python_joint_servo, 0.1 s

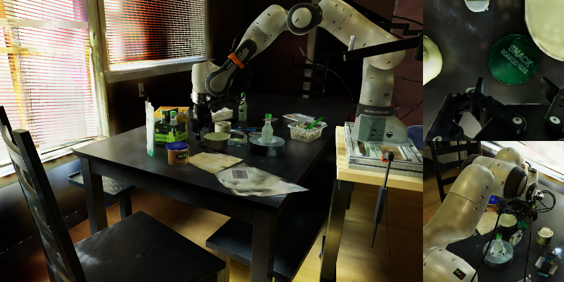R joints 4 54 2 -85 -5 139 16, 700 62 31, -1 -2 -100, 11 99 -2, 88. Camera 200 1341 478, 32 -89 -32, -94 -34 0
arm.servo_j([0.067, 0.950, 0.030, -1.486, -0.092, 2.425, 0.286])
arm.gripper.move(0.088)

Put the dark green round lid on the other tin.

arm.servo_j([0.057, 0.989, 0.043, -1.433, -0.085, 2.417, 0.249])
